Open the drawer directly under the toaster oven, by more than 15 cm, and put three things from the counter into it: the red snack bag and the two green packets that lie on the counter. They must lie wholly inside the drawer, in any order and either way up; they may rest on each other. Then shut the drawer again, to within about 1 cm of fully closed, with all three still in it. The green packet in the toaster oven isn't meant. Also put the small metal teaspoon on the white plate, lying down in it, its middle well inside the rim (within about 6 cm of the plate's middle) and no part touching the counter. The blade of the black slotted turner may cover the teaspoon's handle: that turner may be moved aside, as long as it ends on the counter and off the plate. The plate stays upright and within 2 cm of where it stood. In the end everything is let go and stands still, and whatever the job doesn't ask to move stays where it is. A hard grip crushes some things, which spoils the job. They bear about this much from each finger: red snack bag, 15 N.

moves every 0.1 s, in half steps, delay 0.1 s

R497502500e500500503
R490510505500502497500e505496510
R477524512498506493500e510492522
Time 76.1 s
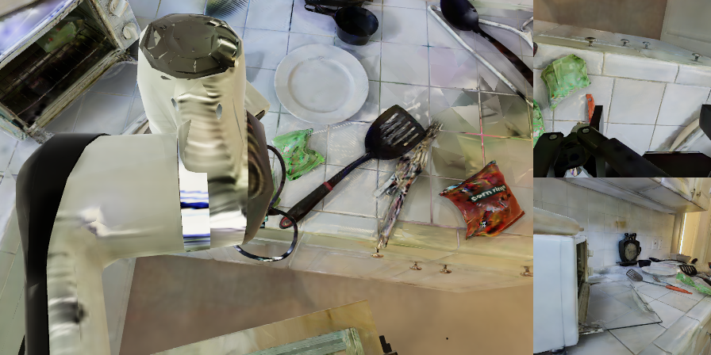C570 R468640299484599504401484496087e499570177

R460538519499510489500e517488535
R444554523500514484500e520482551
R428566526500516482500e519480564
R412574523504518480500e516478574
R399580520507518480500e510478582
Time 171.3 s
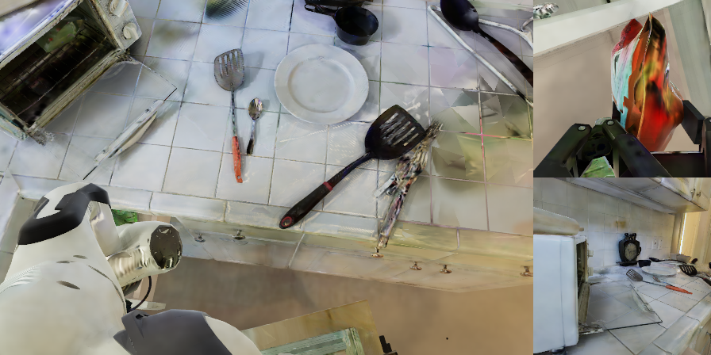C570 R395706282428569508439433542057e475565226

R489540519
R489534519
R489530519
R490528518505502504500
R492530519505502504500
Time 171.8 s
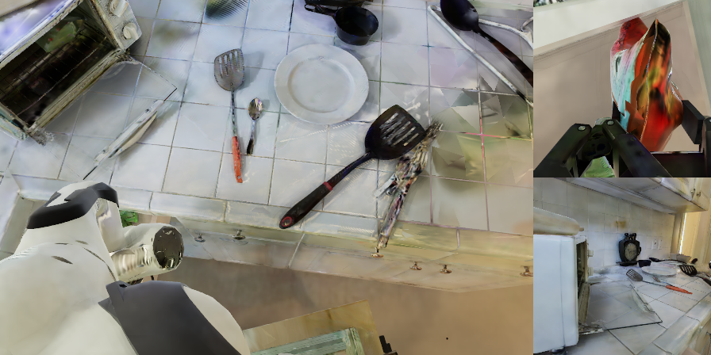C570 R394711283429570507439433542057e470568231

R493530518505502504500
R493526518505502504500
R493520518505502504500
R492516519505500504500
R492512519505500504500
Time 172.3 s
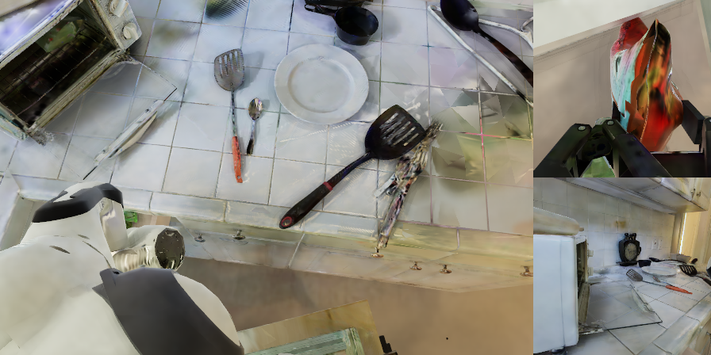C570 R394715283429570507439433542057e468569234

R493510518505500504500
R496510515
R495508509
R496504502
R496500499
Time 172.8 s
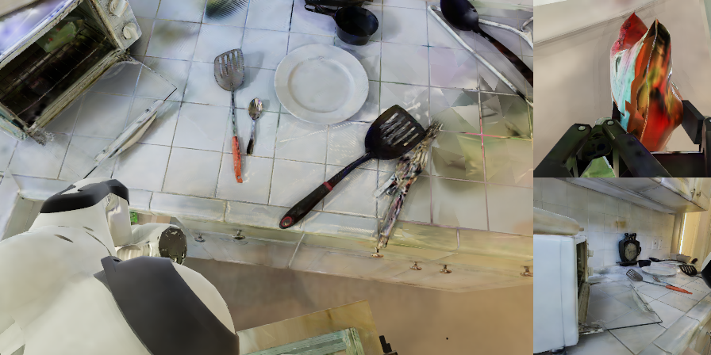C570 R394716285428568509440431541057e467570236

R497498495
R498496496
R501498496
R503498497
R503498500
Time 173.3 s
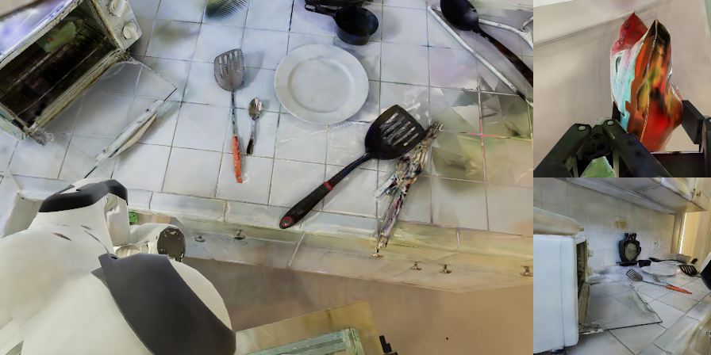C570 R393716285428568509440431541057e467570236

R503498500
R503498500
R504498498
R504498498
R504498498
R504498498
R503498497
R503498497
R503498497
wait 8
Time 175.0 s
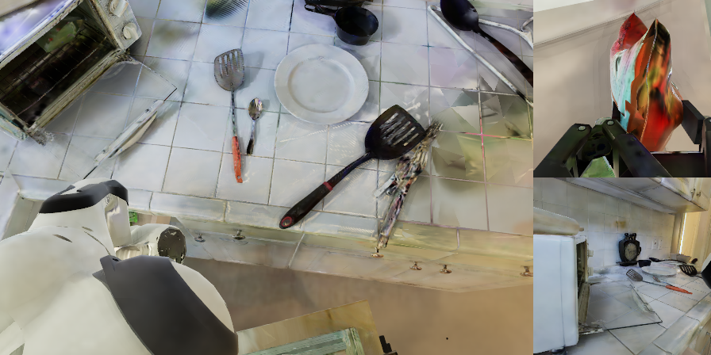C570 R393716285428568509440431540057e467570236

R499502502500500500530
R499502502500500500530
R504500501500500494527
R510498501500498487518
R515492497500496479508
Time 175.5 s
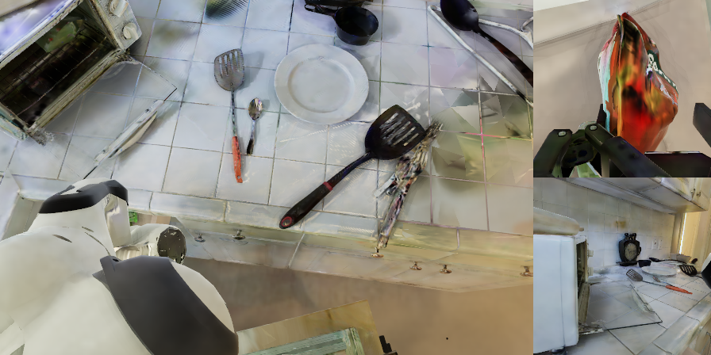C570 R394716285429569509439432540083e467570235

R517486496499494473500
R517482496499494470500
R514480496500494469500
R514476496500492469500
R514474496500490469500
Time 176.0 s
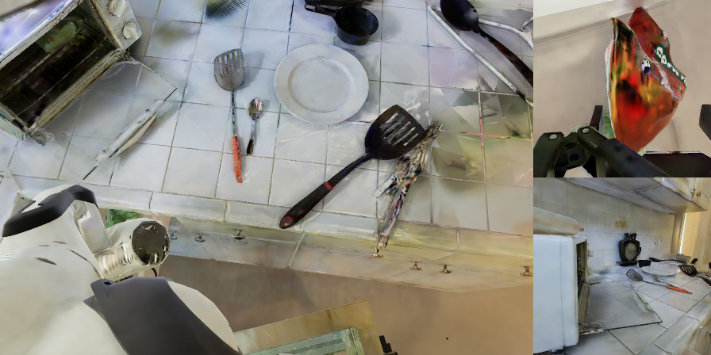C570 R399714284442581508427443537087e469568231

R515462492500488469500
R516452487502488470500
R515440479501484474500
R515432470501482480500
R515414455500472487500
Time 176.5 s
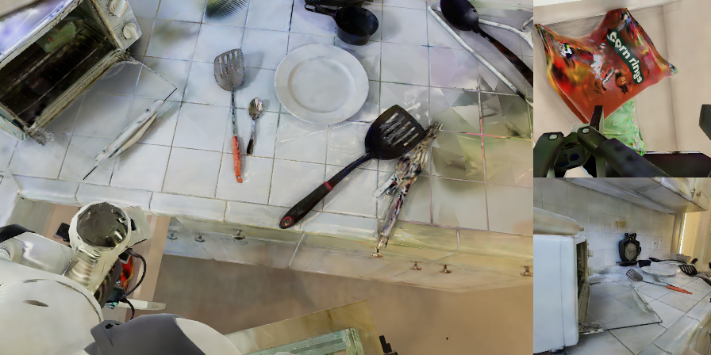C570 R401706285458590506414458529087e474565223

R515400439496464492500
R517418446494470495500
R521442460494480495500
R522474471494490495500
R518498479492494494500
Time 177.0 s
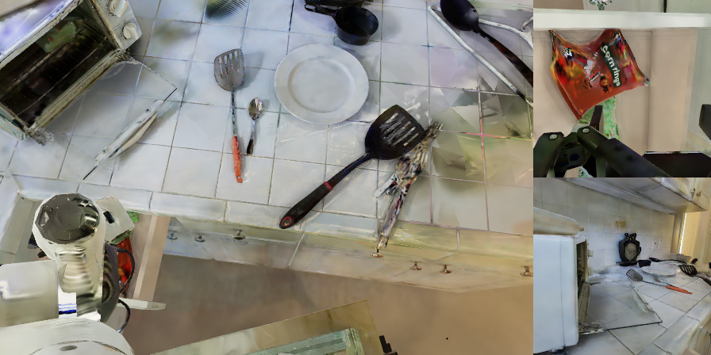C570 R400691280460591502409460513087e488562210

R514510483492496494500
R510512488492498494500
R509512489492498494500
R508510491492498494500
R506508492493498496500
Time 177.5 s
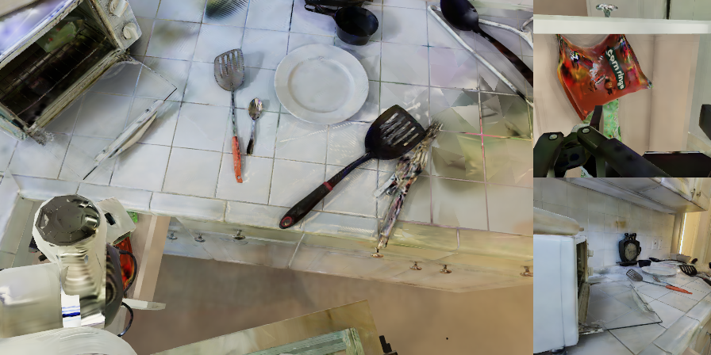C570 R402691278461592500409461512087e490562208

R501504496
hold
R496500502
R495500503
R495498503
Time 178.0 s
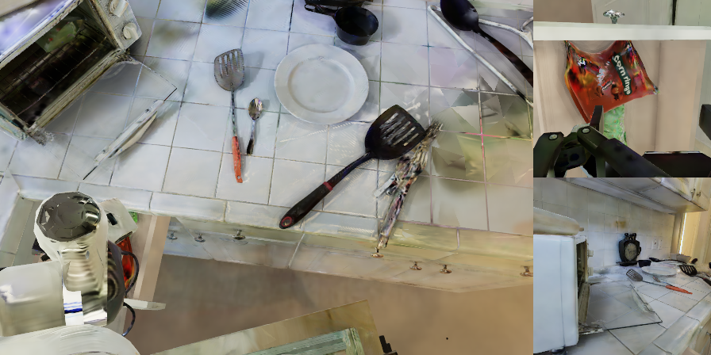C570 R403691277462593498408463512087e489562208

R496500505
R497500503
hold
hold
hold
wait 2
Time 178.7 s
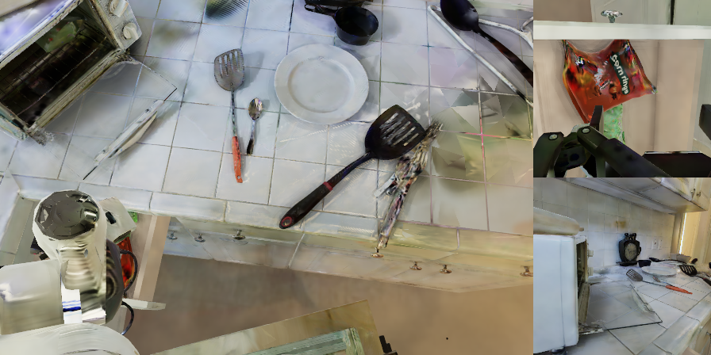C570 R402691277462592497408463512087e489562209

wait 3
R494498479498498506500
R491498458494496513500
R486498430491494514487
R488498409491492508487
R493496397492492504490
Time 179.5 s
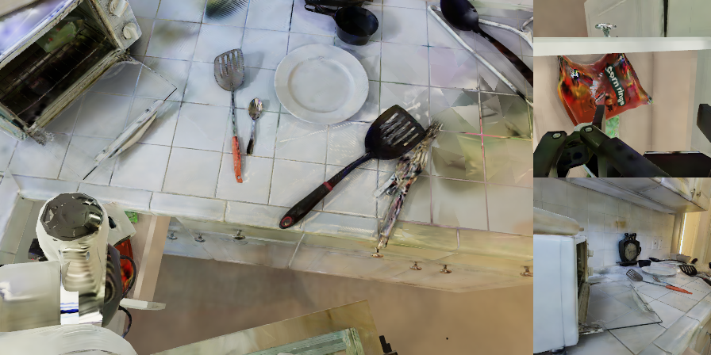C570 R400692273459591493409460513079e489562209

R497498390495494493500
R501500388496498483500
R505504389498500475500
R510532414506504474500
R515558442515506473500
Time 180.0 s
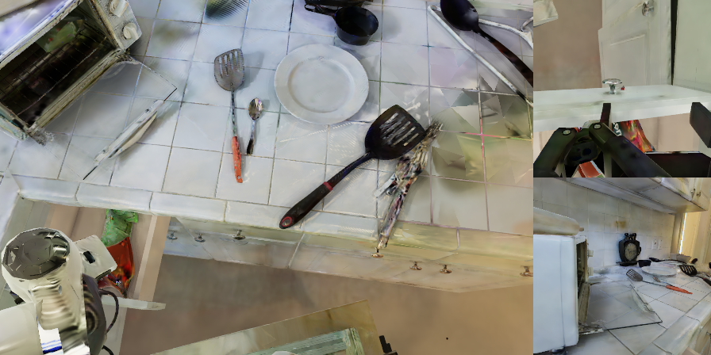C570 R397693254467593486406469511074e491563204

R521578466519508477500
R520594488522508477500
R517604499522506480500
R512608505521506481500
R505594512520506483500
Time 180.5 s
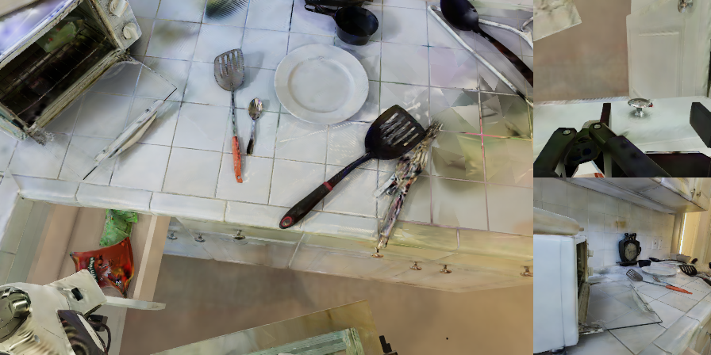C570 R400706248482598498402483511074e483563206

R501580517519506484500
R498554527516504487500
R490532536518504489500e471514580
R485520545518504491500
R486514548518504491500
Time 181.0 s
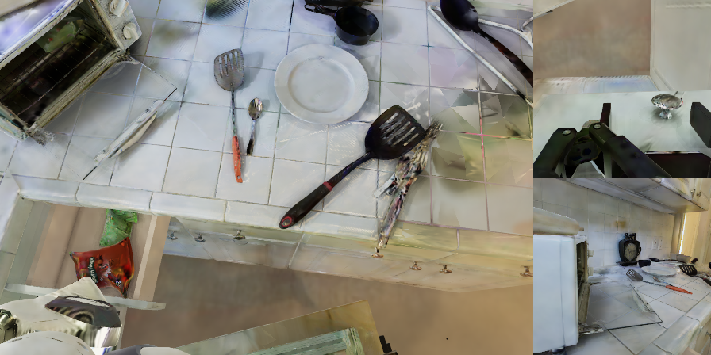C570 R403718253494599511401493512074e473565220

R488514563521504491500
R491512584526502491500
R492512593526500491500
R493512599525500492500
R491514597525500492500
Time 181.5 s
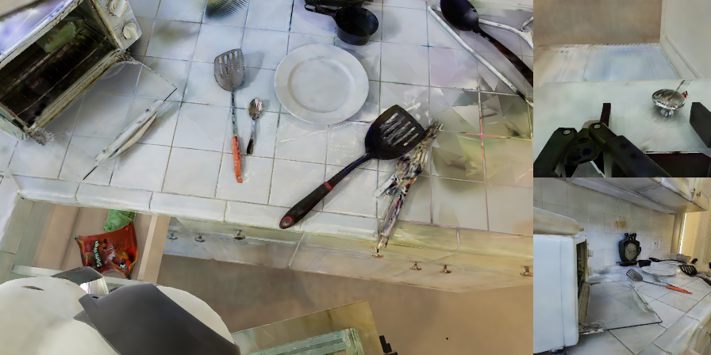C570 R403721266502597526401498513074e470567230

R490516589524498494500
R490516586522498495500
R490518586518498497500
R491518582516498500500
R492516580514498499500
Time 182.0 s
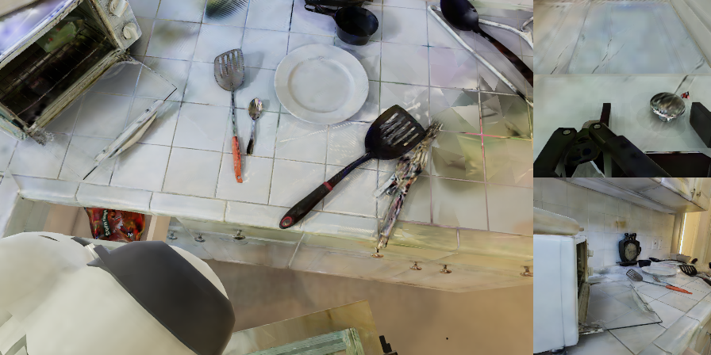C570 R405723285506591540401501513074e467571239

R492516577513498500500
R491514566508498499500
R490512555
R490510546
R490508539
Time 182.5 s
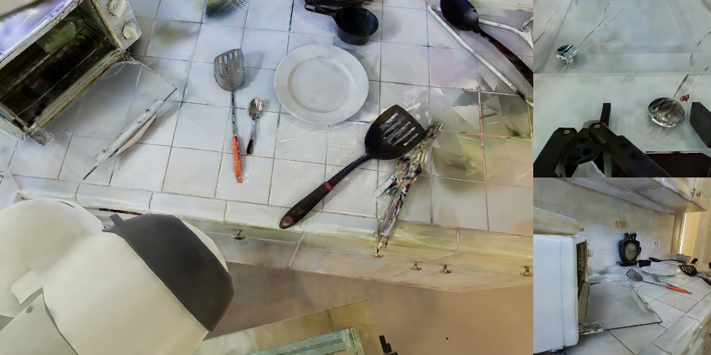C570 R406724300507588547401501515074e466574245

R491506526
R492506522497494500500
R490506518497492500500
R490506515497492500500
R490504521497492500500
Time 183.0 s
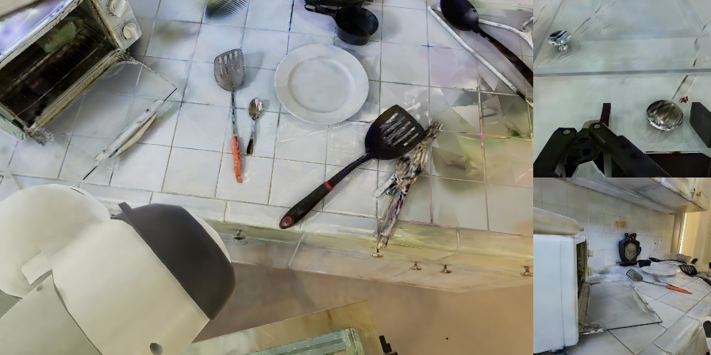C570 R407725305508588548401500516074e466576248

R492502522496494502500
R494500526496494502500
R496500533497494500500
R496500539
R496500539
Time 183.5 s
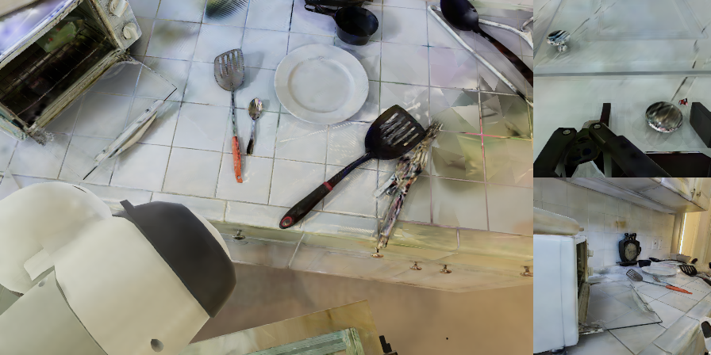C570 R406725306507588547401500514074e466576249

R496498539
R496498539
R496496539
R496496539
R496496539
R497496537
R497496537
R497496537
R497486510496498502500
R496478481493498502500
R496472468490498502500
R502440439483496504513
